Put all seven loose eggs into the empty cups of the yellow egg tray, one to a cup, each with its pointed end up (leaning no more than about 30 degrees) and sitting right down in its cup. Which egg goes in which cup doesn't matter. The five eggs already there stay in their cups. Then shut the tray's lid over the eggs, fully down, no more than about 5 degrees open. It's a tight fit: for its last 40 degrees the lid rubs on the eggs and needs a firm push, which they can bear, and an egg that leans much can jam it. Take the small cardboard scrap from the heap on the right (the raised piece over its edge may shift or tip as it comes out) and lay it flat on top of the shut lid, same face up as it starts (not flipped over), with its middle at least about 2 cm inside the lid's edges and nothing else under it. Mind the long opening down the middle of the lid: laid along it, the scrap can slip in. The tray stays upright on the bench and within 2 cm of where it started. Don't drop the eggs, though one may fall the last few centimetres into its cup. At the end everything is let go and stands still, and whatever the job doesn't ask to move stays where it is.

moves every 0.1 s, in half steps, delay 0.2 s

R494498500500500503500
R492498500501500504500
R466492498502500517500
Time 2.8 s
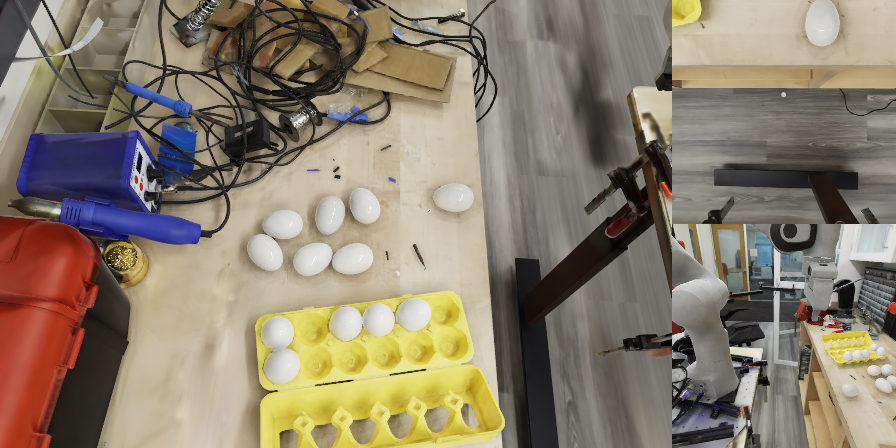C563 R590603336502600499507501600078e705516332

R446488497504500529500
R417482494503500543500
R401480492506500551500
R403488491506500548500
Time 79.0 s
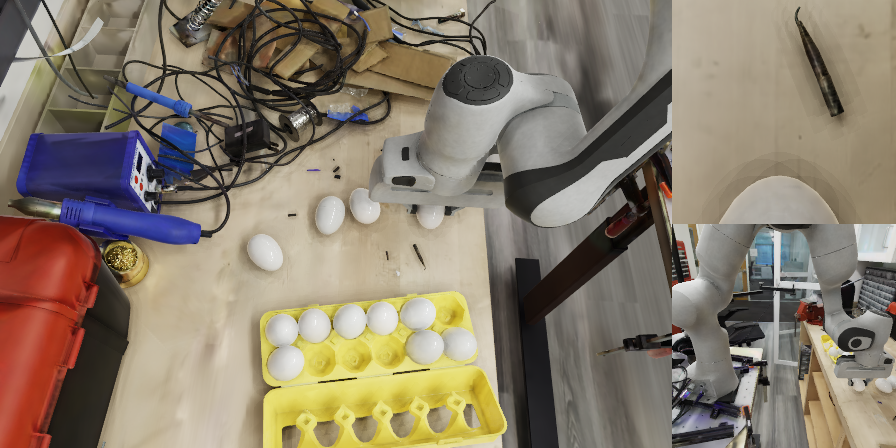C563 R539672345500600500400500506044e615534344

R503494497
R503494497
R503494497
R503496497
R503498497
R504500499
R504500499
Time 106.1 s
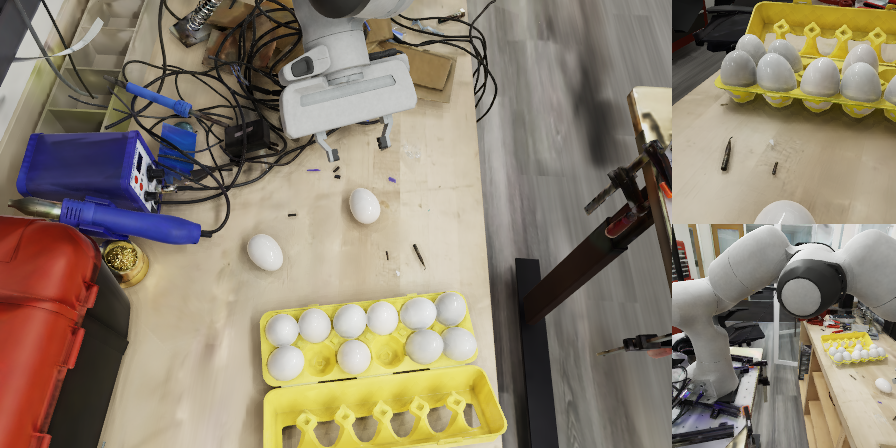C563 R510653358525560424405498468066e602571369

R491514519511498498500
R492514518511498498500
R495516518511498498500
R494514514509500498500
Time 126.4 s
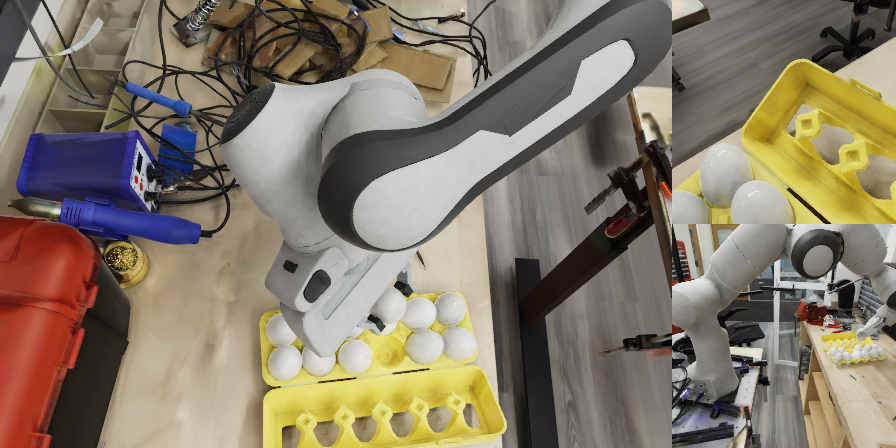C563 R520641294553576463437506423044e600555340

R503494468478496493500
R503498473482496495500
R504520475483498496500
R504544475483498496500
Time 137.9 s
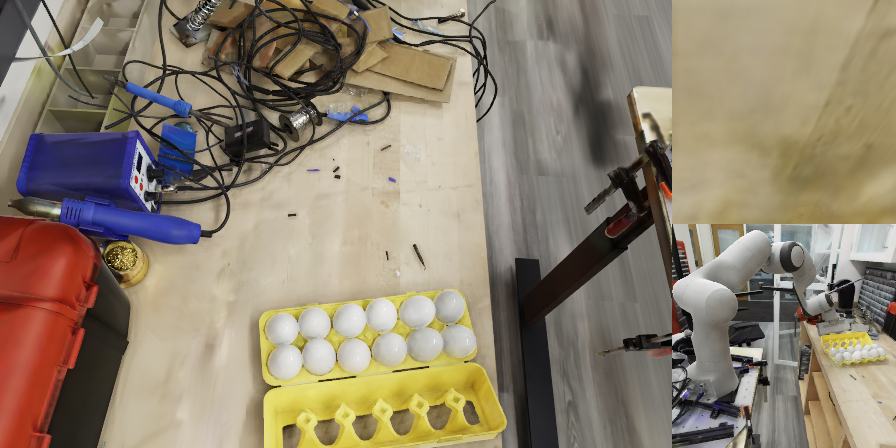C563 R523671256478574563403489479000e614564283

R485512522496504504500
R489512518
R495512515
R498502510
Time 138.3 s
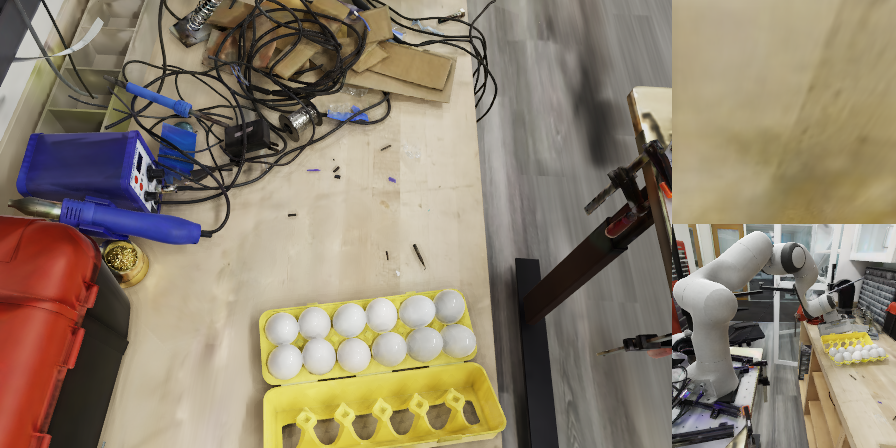C563 R521672259478575562403488480000e613565284

R500494506
R500480506
R500470506
R499454511
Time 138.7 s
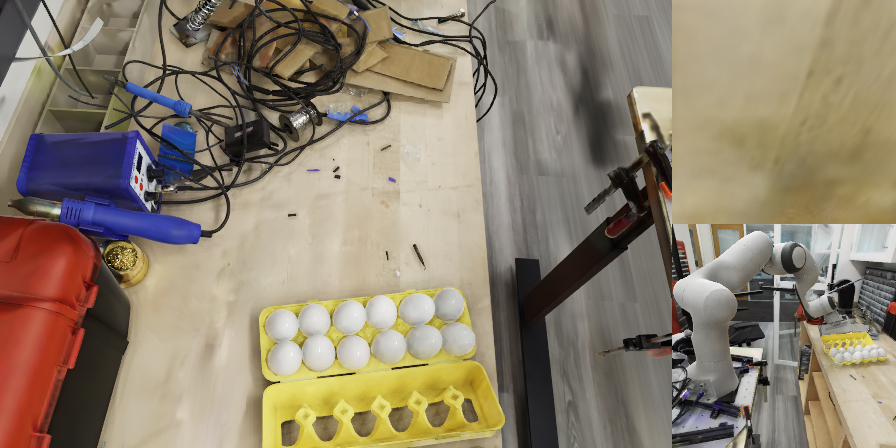C563 R521672260478575562403488481000e613564284

R501444516
R499440520
R500440524
R500444527494502497500
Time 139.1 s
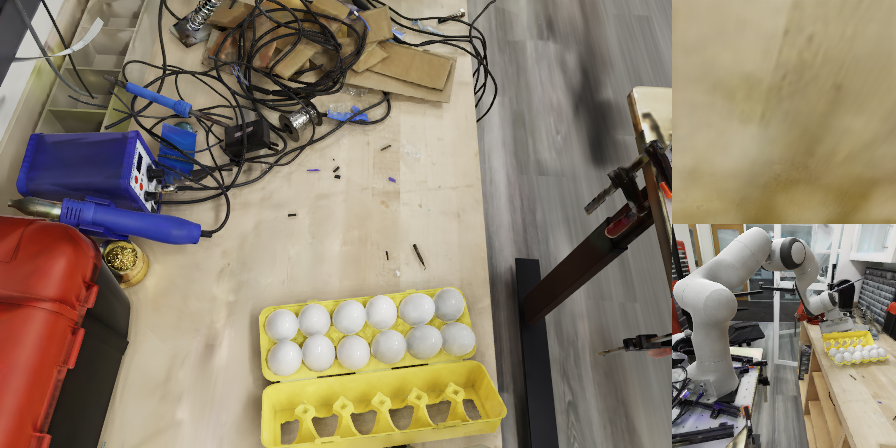C563 R520666260478576561403486481000e614561285

R500446530486502494500
R500450535478502490500
R501456534467502487500
R502462538463504485500
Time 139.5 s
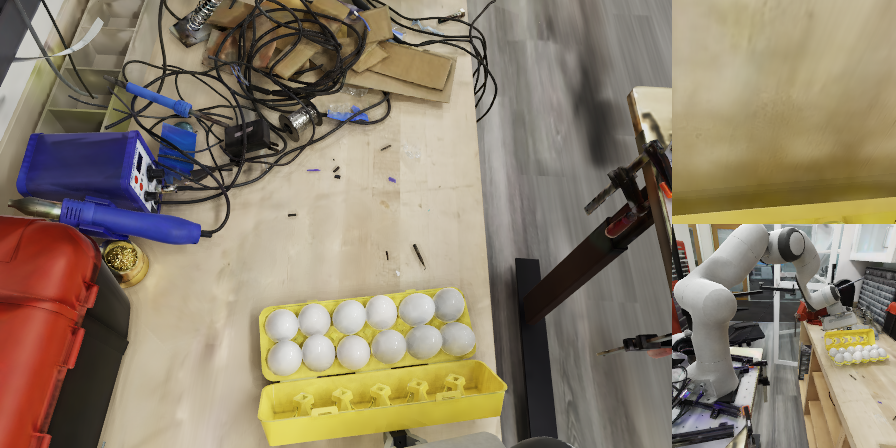C563 R519658264478577560403486482000e615554289

R504466540460504485500
R503470543458504484500
R503474543458502484500
R505480544460502485500
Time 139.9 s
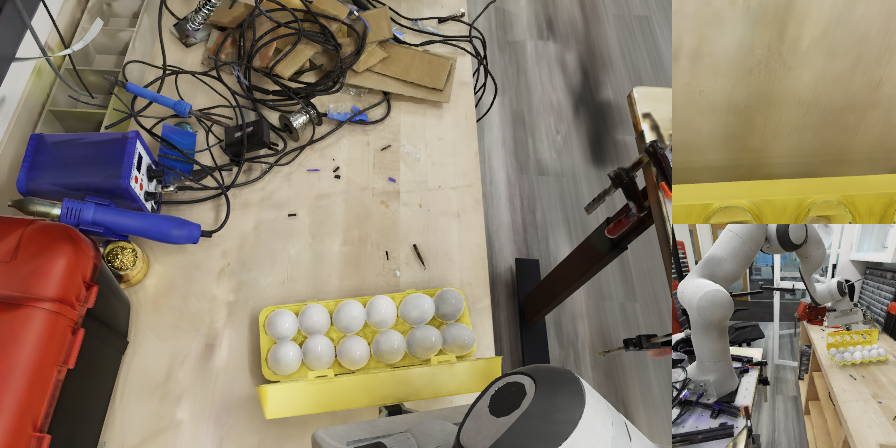C563 R518651269483587546402489485000e615545297

R503484545460502485500
R503490545460502485500
R502494547460502485500
R499500550460502485500
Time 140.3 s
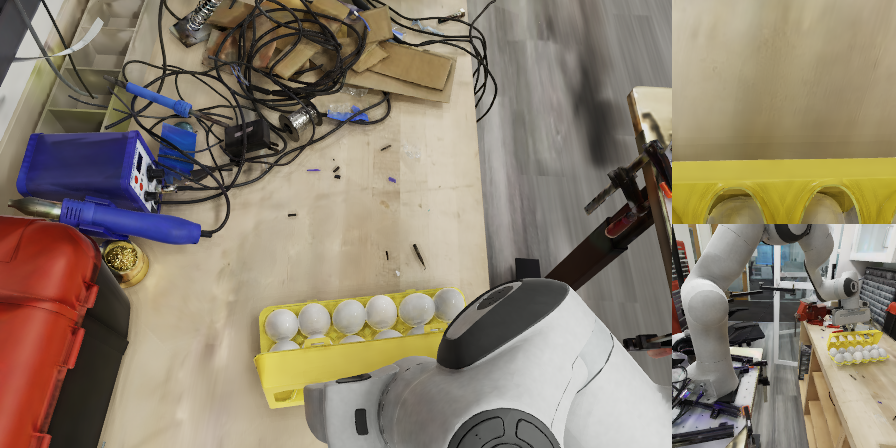C563 R517647277489595529401493487000e615539307

R499504550460500485500
R498506545468500488500
R498506542476502492500
R498506531482502495500
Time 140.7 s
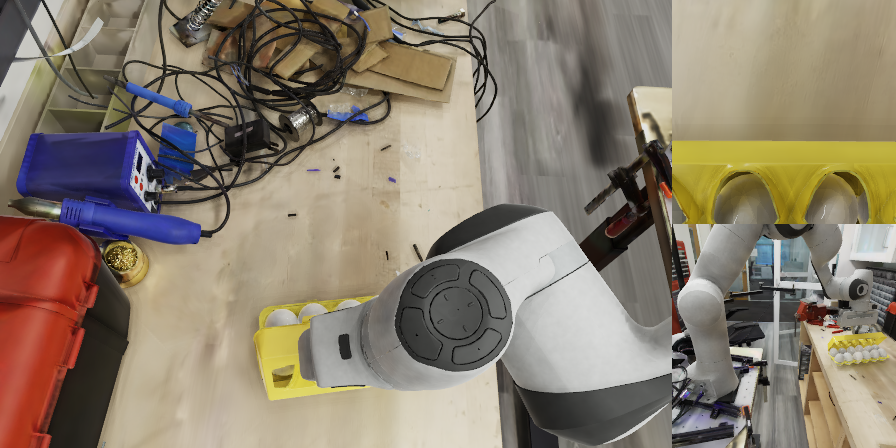C563 R516646285497599511401498487000e615536316

R499506523485502495500
R499506514487502498500
R501506510489502497500
R501506504490502498500
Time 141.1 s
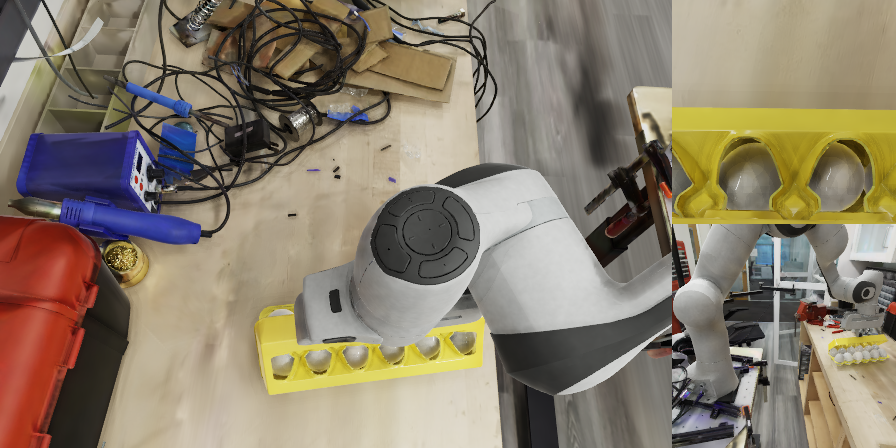C563 R515646292499600505401500487000e614536321

R501506499492502500500
R502506496493502498500
R500504494493502498500
R500504494493502498500
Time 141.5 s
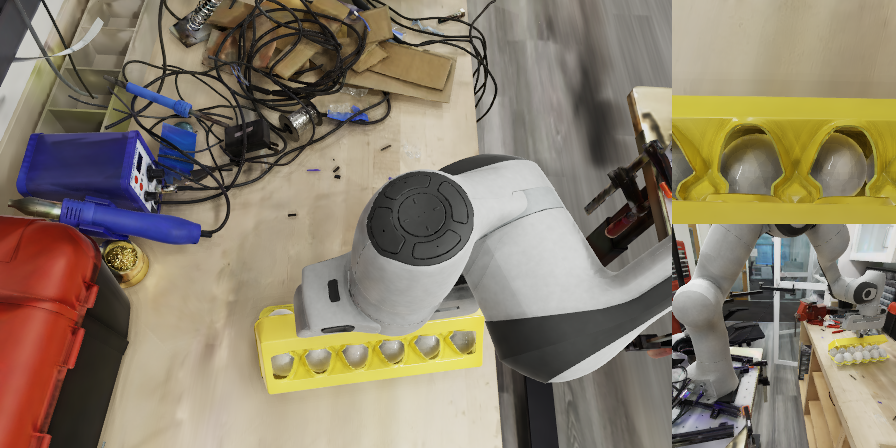C563 R515646293500600503401500486000e614536323

R500504494493504498500
R500506497494502500500
R500506497
R500506500
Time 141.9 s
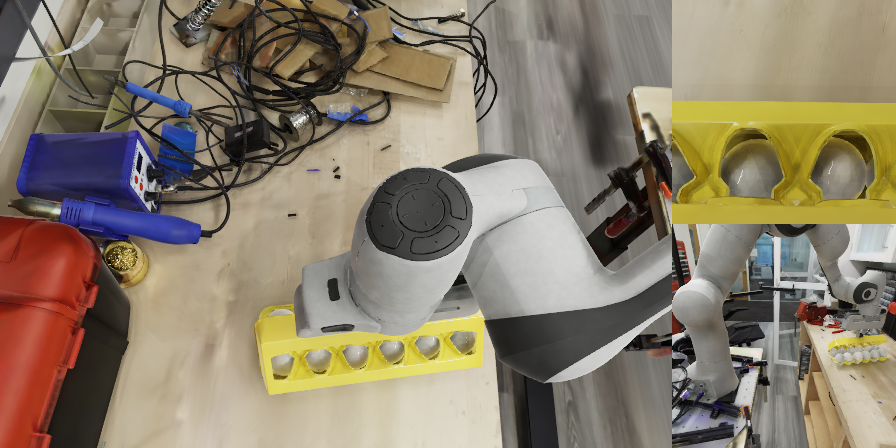C563 R516646293500600501401501487000e614536323

R500506500
R500506500
R500506500
R500516506
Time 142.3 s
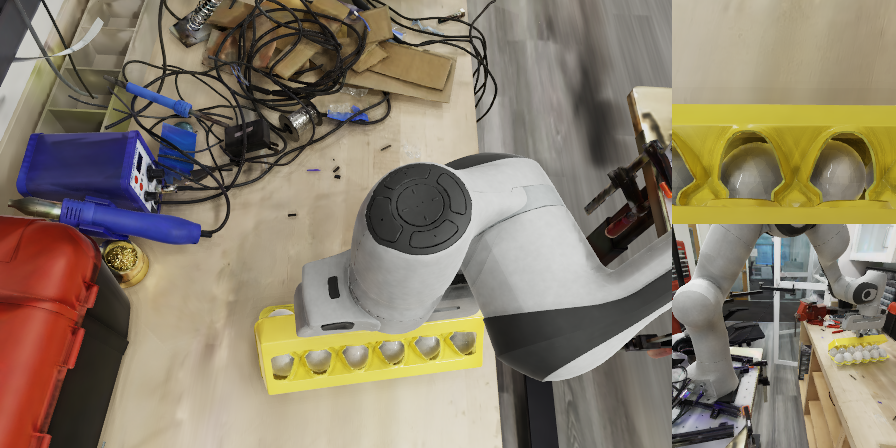C563 R516646293500600500401500487000e614536323

R498526513
R498536518
R497544521
R497552521
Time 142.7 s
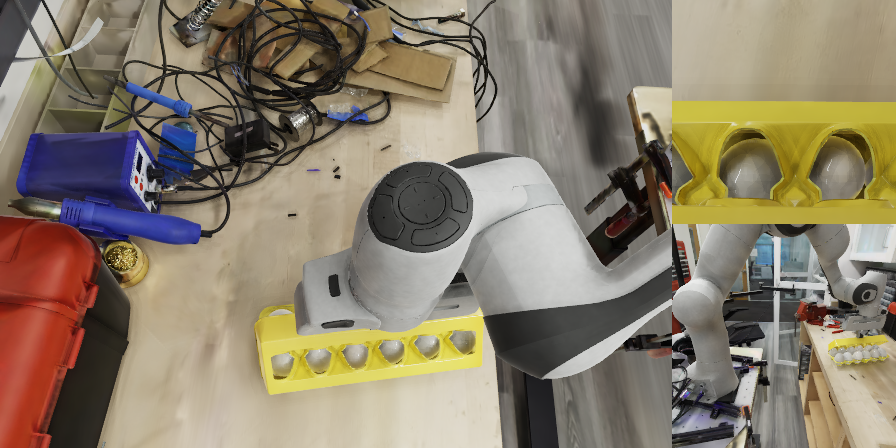C563 R515647294499600500401499487000e614536323

R496556520500502497500
R495558515
R492556515
R488548516
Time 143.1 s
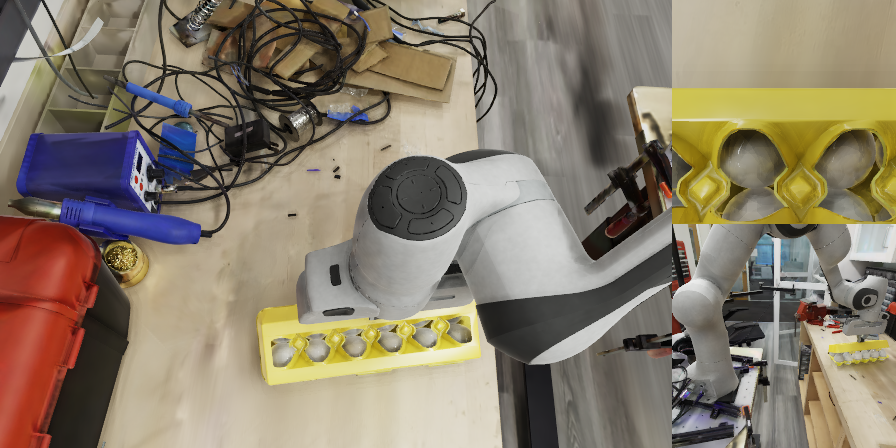C563 R516652297500600500401500488000e612537324

R485542522
R489540518
R494538514
R497532508
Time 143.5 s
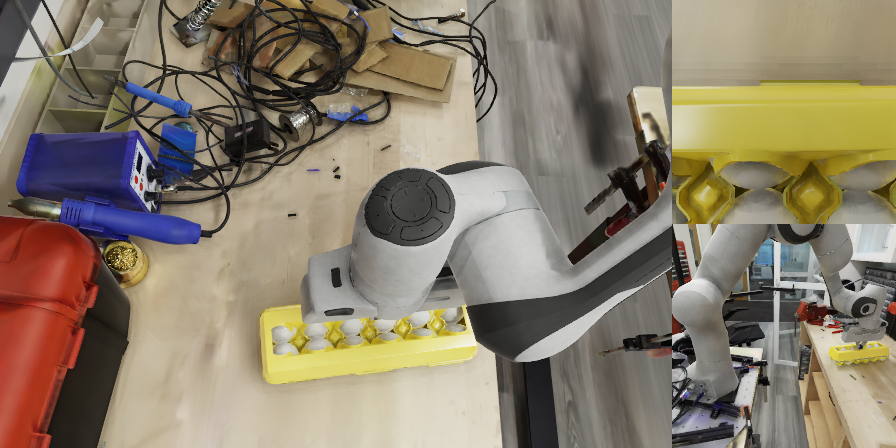C563 R516659300500600499401500488000e610540324

R500536506
R504540507
R505546509
R507548507
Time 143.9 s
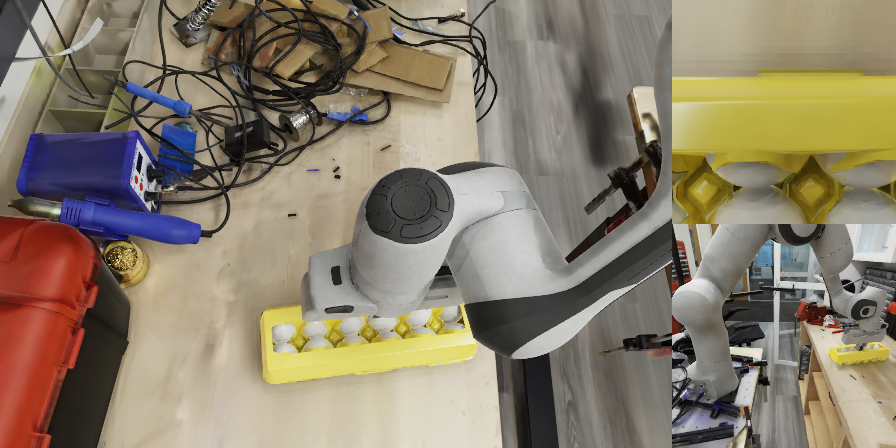C563 R516660300500600499401500489000e609541325

R510554508
R511558509
R514564509
R514564509
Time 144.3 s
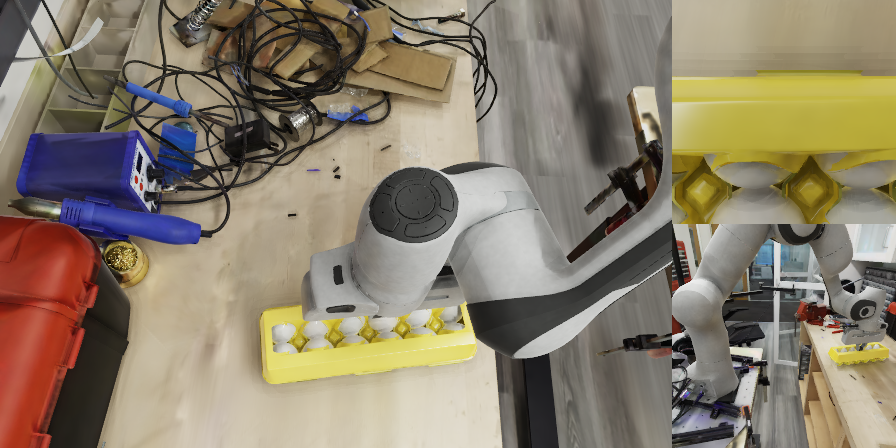C563 R516660300498600499401498489000e609540325

R514564509503500494500
R514564509503500494500
R514564509503500494500
R514564509503500494500
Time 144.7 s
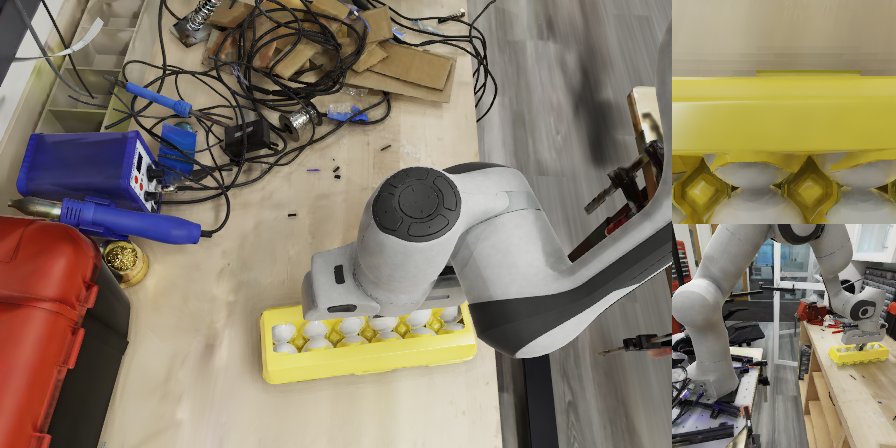C563 R516660300498600499401497489000e610540325

R514564509503500494500
R514564509503500494500
R514564509503500494500
R511548506505500493500
R508532506505500493500
R506514503505500493500
R501496501505500493500
R501490501505500493500
R501482501505500493500
R500448500503500494500
R497414500
R497392511504498496500
R497380521504496496500
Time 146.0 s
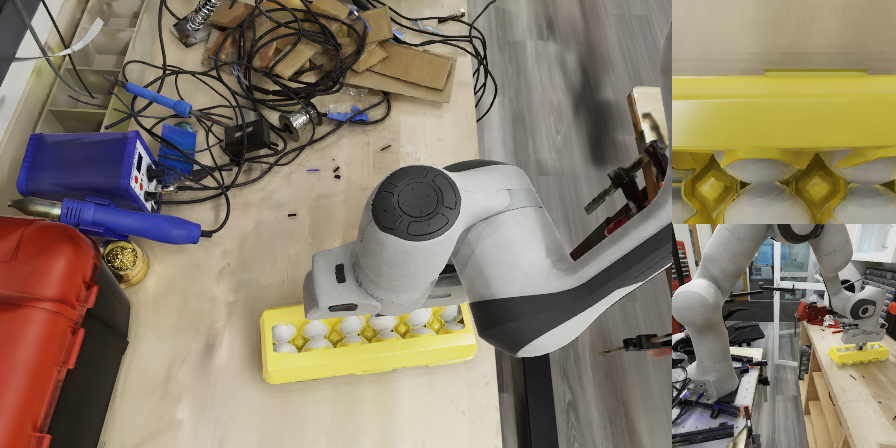C563 R517658301499600499401499489000e611539325

R500406562507490496540
R505438598510486493540
R510472645515480492540
R512492678520476490540
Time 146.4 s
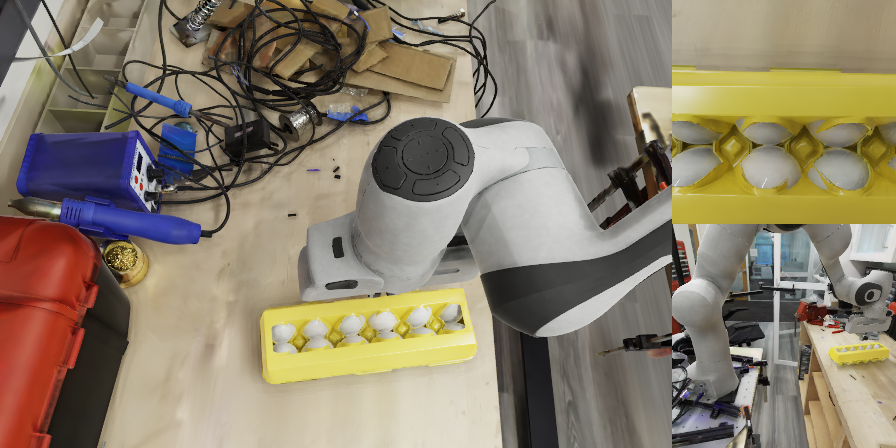C563 R516644304499600501401500486019e616533327

R514498698525472491532
R512494702529472493519
R512488699527470494500
R513484693529470496500
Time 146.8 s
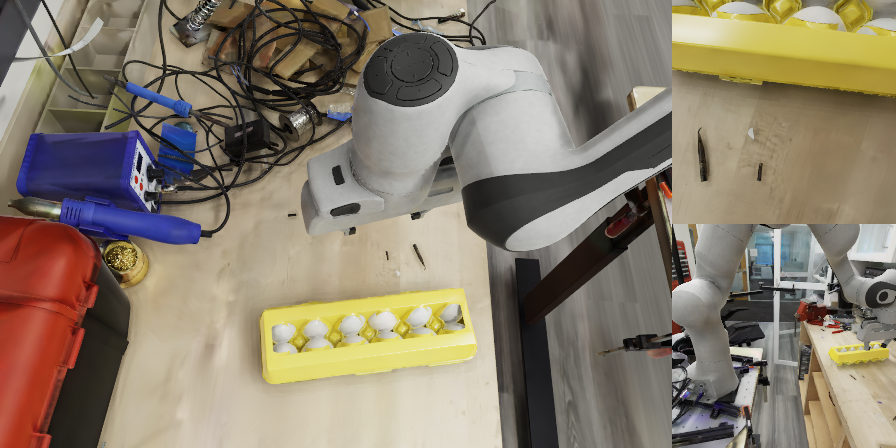C563 R517643329502600507403504475077e618531333

R511482692530470497500
R510484693528470499500
R509486692528470499500
R507488693527470500500
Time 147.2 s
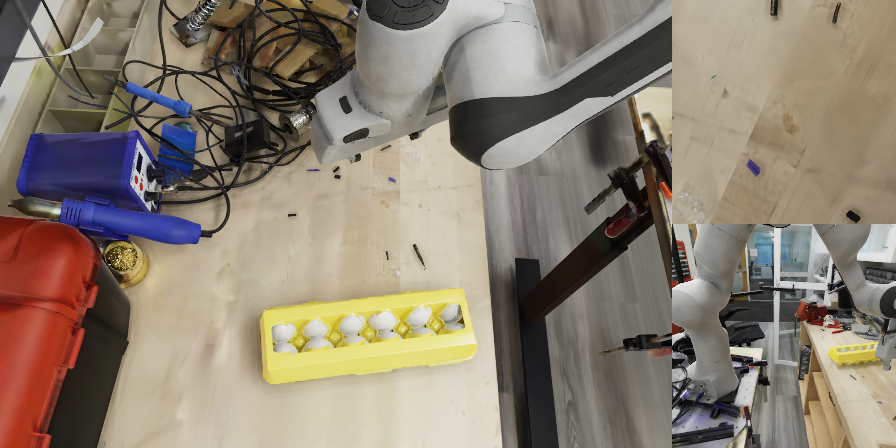C563 R519643359503598519408510462078e618531340

R504490693528472501500
R502494690528472501500
R497500667525476501500
R491502643521478500500
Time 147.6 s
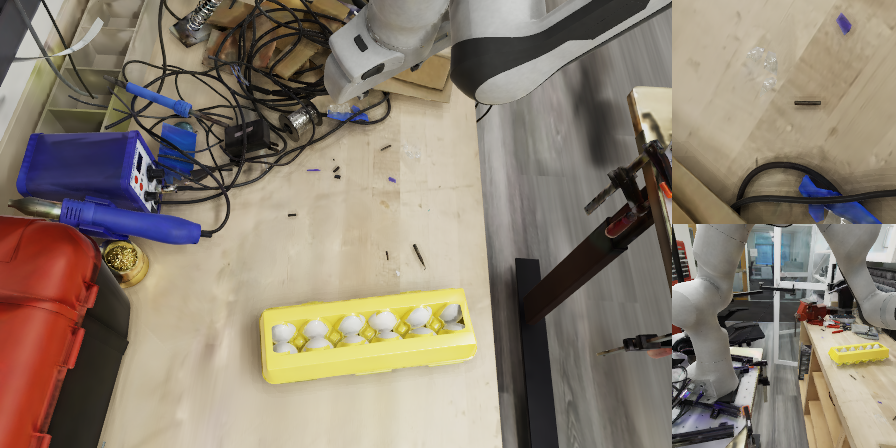C563 R522641388498596529414514451078e620531347

R484502598518484500500
R477500564516488499500
R474500534513492499500
R475498520510494499500
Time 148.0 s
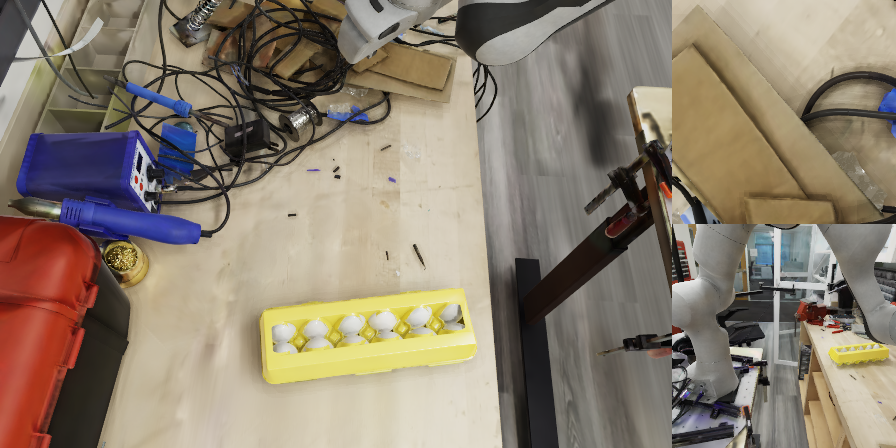C563 R524641408494593536419516444078e620532353

R478498517510496499500
R479496516509496498500
R479496516509498498500
R479496516509498498500
R484498515507498499500
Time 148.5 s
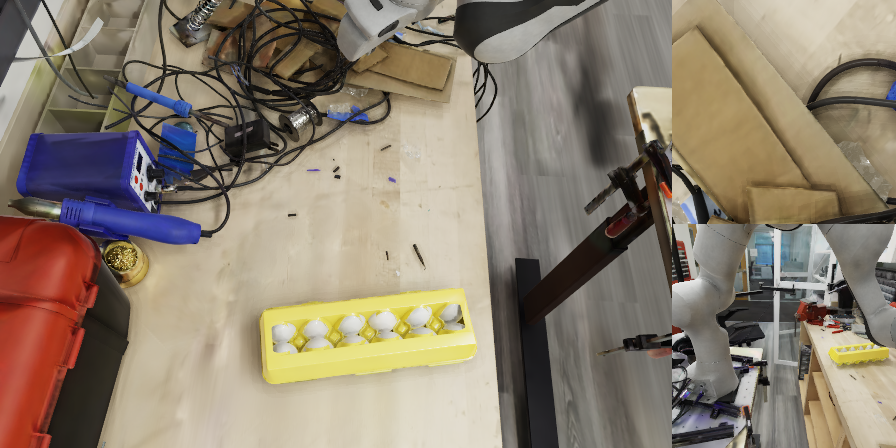C563 R524642409494593536419517443078e619533354

R489502512506500497500
R495502507
hold
hold
